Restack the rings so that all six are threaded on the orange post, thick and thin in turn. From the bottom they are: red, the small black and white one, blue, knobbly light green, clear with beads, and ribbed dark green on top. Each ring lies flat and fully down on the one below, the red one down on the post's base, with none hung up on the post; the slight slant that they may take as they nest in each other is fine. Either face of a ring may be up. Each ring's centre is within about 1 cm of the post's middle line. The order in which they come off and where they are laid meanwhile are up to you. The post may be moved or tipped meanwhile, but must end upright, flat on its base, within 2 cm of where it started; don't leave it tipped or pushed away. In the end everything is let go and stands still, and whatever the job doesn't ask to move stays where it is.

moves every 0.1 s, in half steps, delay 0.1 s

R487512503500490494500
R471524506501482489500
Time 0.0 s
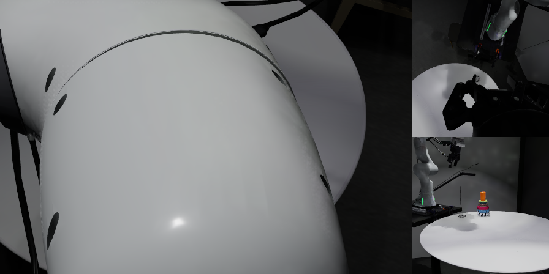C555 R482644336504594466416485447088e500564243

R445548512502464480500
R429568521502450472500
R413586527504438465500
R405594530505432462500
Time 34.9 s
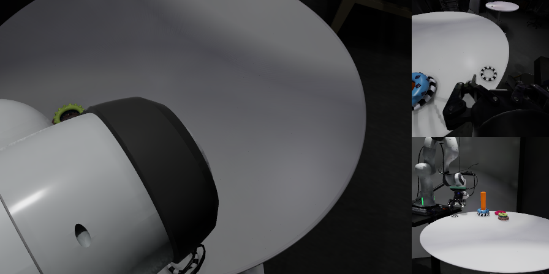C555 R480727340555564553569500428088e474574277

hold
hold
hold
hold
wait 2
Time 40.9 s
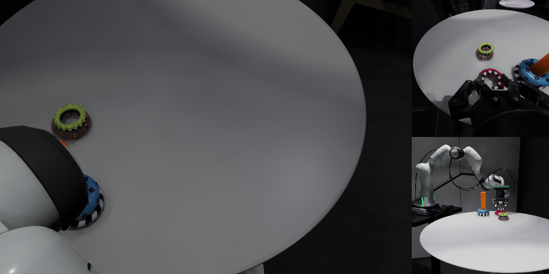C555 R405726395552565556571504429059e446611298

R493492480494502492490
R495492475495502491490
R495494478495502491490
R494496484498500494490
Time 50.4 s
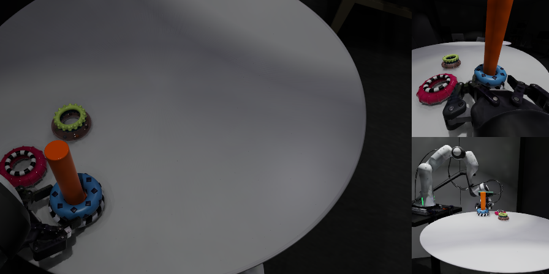C555 R434728371571527565568499426088e437609286

R498508513498492504500
R498508513498494504460
R501506507500496503460
R503504503498496501460
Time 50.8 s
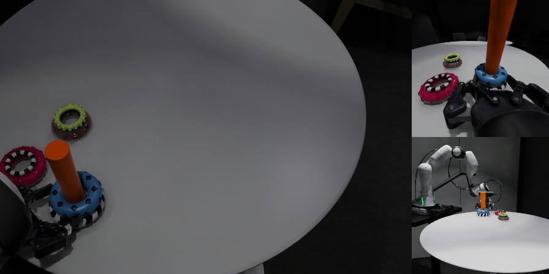C555 R433728372570528566569499428084e437609286

R502506499498498501460
R502506496498498501460
R500506494500500503460
R500506494
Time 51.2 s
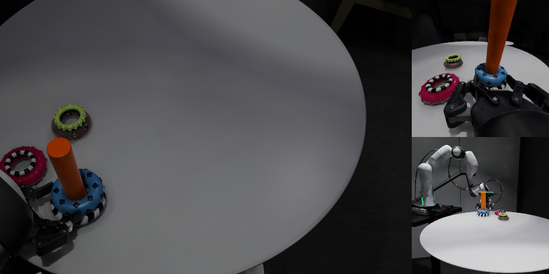C555 R433728373569527567570499429083e437609287

R500506494
R500506494
R500506494
R502506496
R502506496
R502506496
R502506496
R502506496
R502506496
R502506496
R502506496
R502506496
R502506496
R502506496
R502506496
R502506496
R499504493
R497502487
R493500482
R489498478
R487496475
R485494473
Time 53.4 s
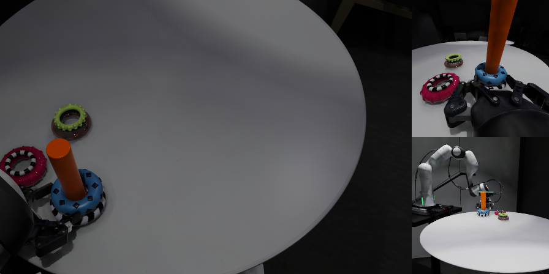C555 R433728372568528567570499429081e438608286

R488490473
R491486474
R494474474
R497460474
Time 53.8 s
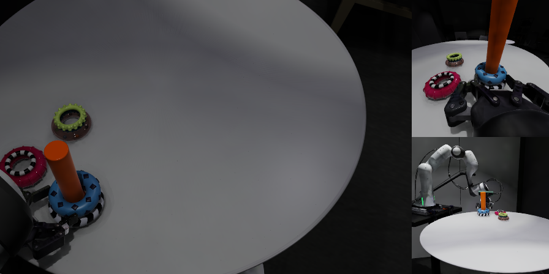C555 R431728371568529568571500430079e438607286

R499440474
R502418477
R503394479
R506374479503504497490
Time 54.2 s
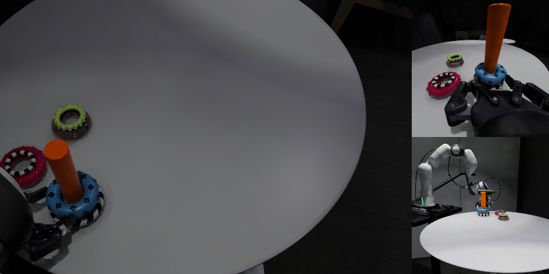C555 R431725369567530568571500430078e439604284

R506360479500504494490
R508352478502504493490
R509348477501506492490
R512348477501506492490
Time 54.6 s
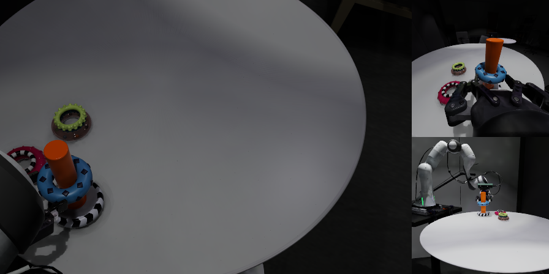C555 R430711369565531569572502431078e445594281

R512352477501506492490
R510356478502506490490
R507372486502506490490
R502388493501508492490
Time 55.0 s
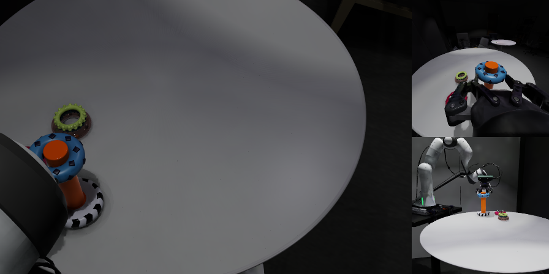C555 R430694370565531569572502431078e452585276

R504420492501508492490
R507444489501508492490
R510462487499508490490
R511468485499508490490
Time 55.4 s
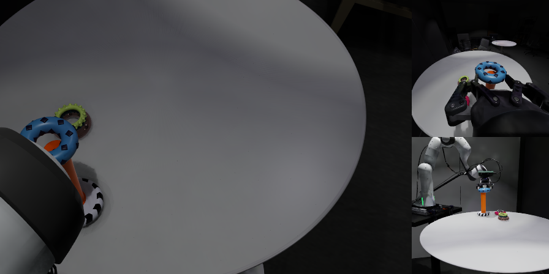C555 R429686370565531569573503431078e456581273

R511468485499508490490
R510468487501508492490
R505470488502508493490
R501476492503506495490
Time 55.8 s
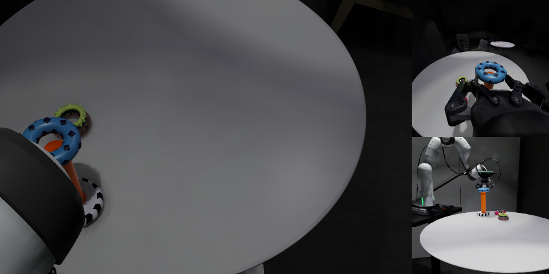C555 R431685369567530568571500430078e456581273

R497484497
R496492501
R498500504
R500502506
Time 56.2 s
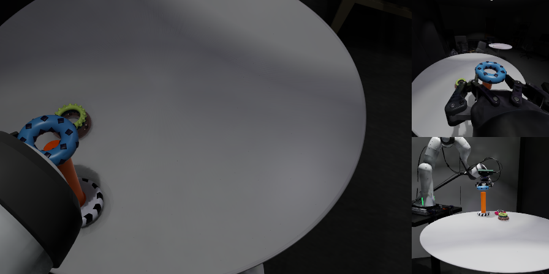C555 R430682368568528567570500429078e456580272

R501504504
R500504503
R500506503
R498506501
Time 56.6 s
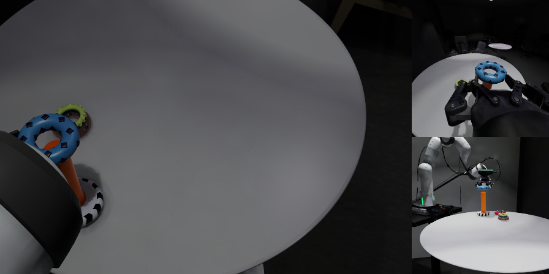C555 R431681368569528567570500428078e456580272

R497506503
R497506503
R497504503
hold
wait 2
